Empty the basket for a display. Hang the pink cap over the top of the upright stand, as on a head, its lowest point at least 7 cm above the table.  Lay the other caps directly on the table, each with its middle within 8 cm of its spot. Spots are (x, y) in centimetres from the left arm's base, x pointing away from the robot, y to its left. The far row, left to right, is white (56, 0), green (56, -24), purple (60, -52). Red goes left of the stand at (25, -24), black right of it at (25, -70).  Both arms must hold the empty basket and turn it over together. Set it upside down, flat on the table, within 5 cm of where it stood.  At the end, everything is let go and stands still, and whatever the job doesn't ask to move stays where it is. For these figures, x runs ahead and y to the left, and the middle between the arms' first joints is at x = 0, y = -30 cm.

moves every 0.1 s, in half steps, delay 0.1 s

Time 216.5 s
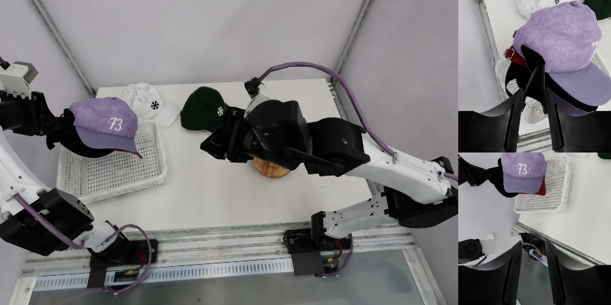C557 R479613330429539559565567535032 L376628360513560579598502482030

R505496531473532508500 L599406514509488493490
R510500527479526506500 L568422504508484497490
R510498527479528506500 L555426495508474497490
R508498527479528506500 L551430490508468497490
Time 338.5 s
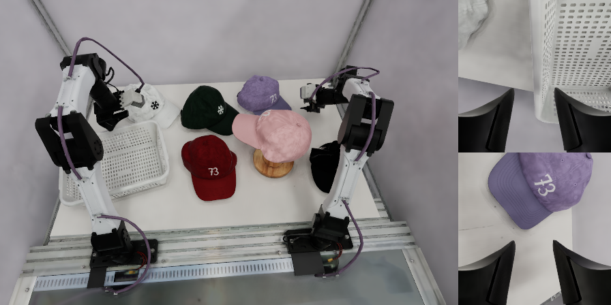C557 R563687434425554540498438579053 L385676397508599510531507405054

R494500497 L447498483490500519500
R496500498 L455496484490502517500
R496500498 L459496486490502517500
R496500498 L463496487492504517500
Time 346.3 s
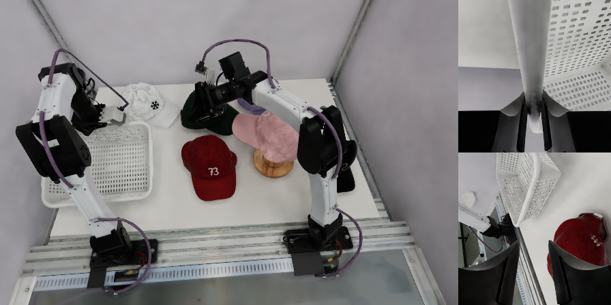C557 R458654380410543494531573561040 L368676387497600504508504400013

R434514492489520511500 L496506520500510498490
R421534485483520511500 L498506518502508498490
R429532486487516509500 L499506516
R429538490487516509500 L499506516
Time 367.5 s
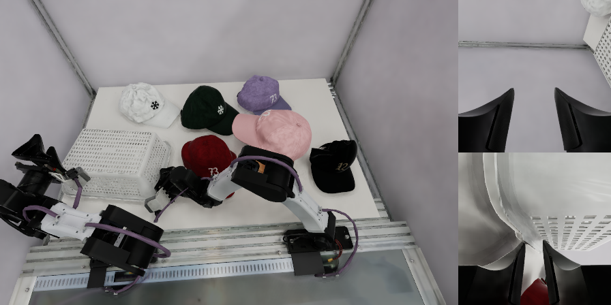C557 R430706360418543538466410529024 L368639350516497599503600503054

R488496497506494504487 L502494502
R488494499506494504490
R486492499505494506500
R486492499505494506500
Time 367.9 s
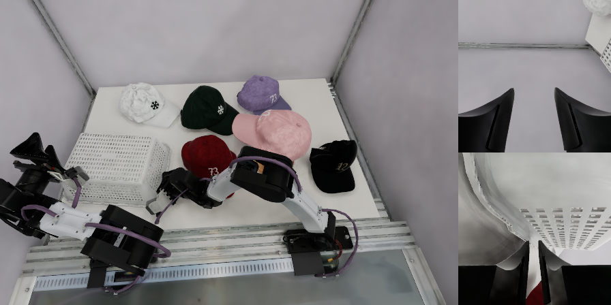C557 R430708359419546538464412529012 L368637350516496599502600503054

R486492499505494506500
R486488499505494506507
R486484499505494506507
R486484501505494506506
R486484501505494506500
R488484501505494506500
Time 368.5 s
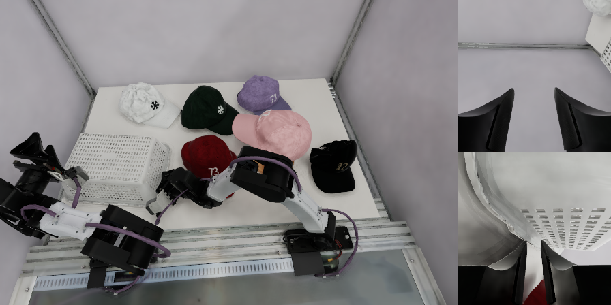C557 R430708359419546537464412529019 L368637350516496599502600503054

R488484501505496506500
R488484501505496506500
R488484501505496506500
R488484501505496506500
R488484501505496506500
R488484501505496506500
R488484501505496506500
R488486501503498506500
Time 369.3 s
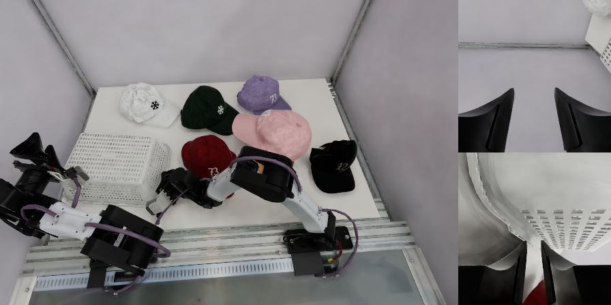C557 R430707359419545537463411528019 L368637350516496599502600503054

R490488503503498506500
R492490503501500506500
R492490503501500506500
R492490501
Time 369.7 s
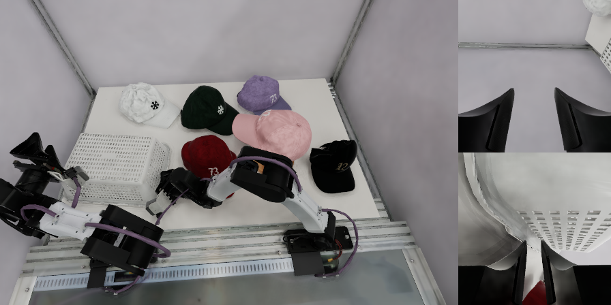C557 R430707359418544537463411527019 L368637350516496599502600503054

R494492501
R494492501
R494492501
R494492501
R494494501
R494494501
R494496501
R496498502
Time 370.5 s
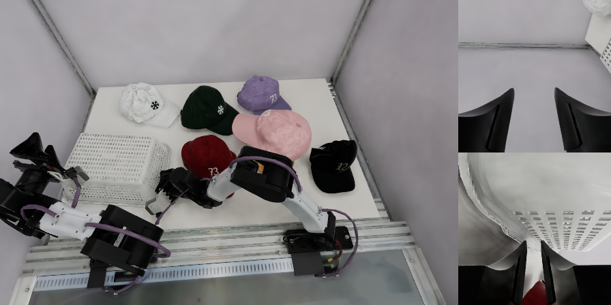C557 R429706359418543537465410526019 L368637350516496599502600503054

hold
hold
R512496495500500500506
R527492488500500500506
R542474481500500500505
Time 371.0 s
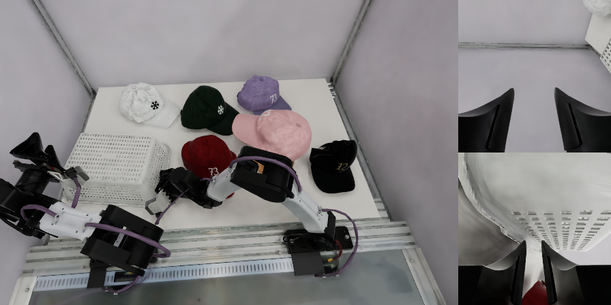C557 R429706359417543537465410526023 L368637350516496599502600503054

R552454476
R537392485502500504525
R521352494501500506524
R518336496500502502518
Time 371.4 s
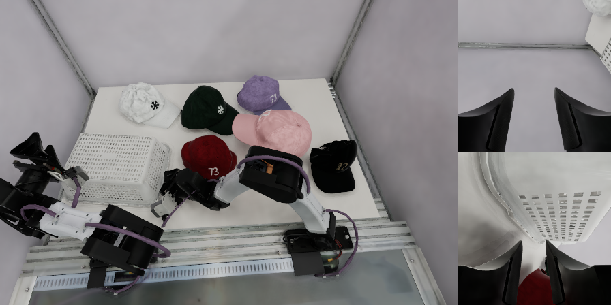C557 R434696356416541536466409525049 L368637350516496599502600503054

R527342494
R524400496497502492500
R522456496497502490500
R520508496495502486500
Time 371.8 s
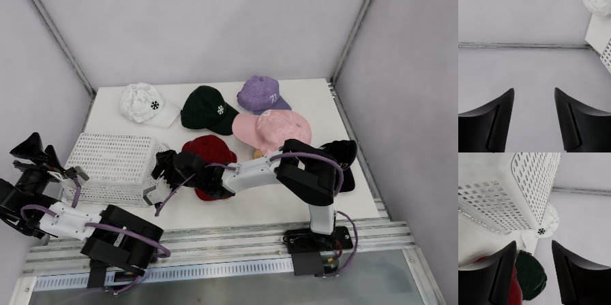C557 R435674356414536537471407524049 L368637350516496599502600503054

R518528498495502486500
R514520499497502490500
R512514499497502492500
R512512499497502494500
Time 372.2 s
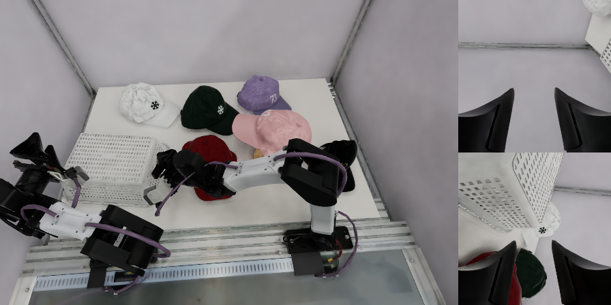C557 R436675355416539537468409525049 L368637350516496599502600503054

R512512499497502494500
R510510499499502494500
R510510499497502494500
R510510499497502494500
R510510499497502494500
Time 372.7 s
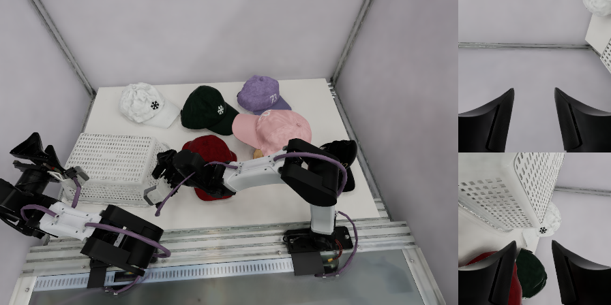C557 R436675355416540536467409525049 L368637350516496599502600503054

R510508501499502494500
R510508501
R510506501
R508504501
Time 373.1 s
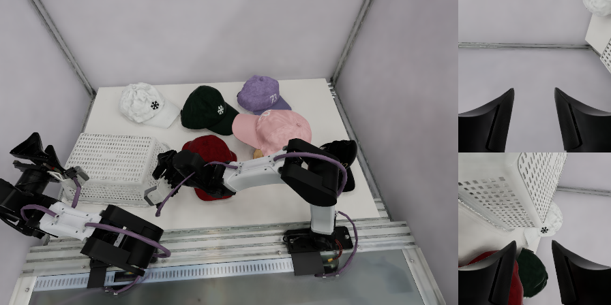C557 R437676355416541536466409525049 L368637350516496599502600503054

R508502501
R508502501
R508502501
R508502501
R508502501
R506502501
R506500501
R506500501
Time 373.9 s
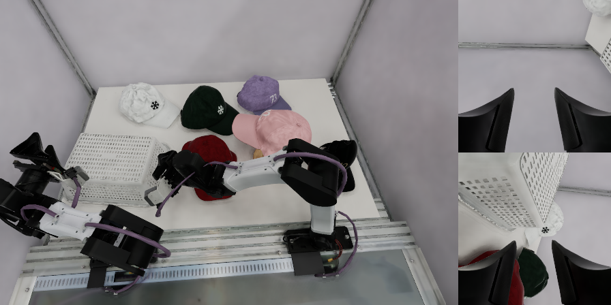C557 R437677355417542536466410526049 L368637350516496599502600503054

R506500501
R506500501
R506500501
R506500501
R504498500
R504496500
R504496500
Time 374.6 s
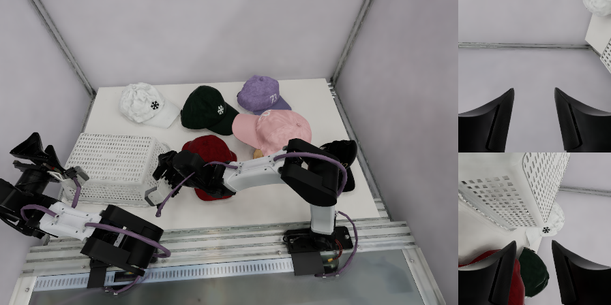C557 R437677355417543536465410526049 L368637350516496599502600503054

R502496500
R502494500
R502494500
R502494500
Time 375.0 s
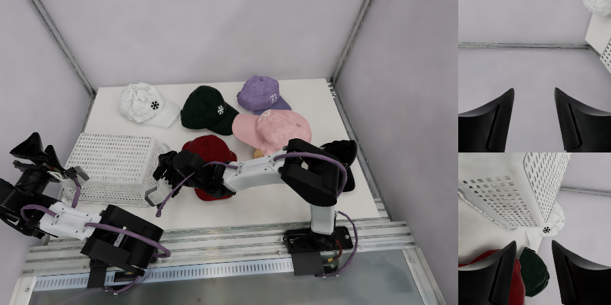C557 R437677355417543536464410526049 L368637350516496599502600503054

done
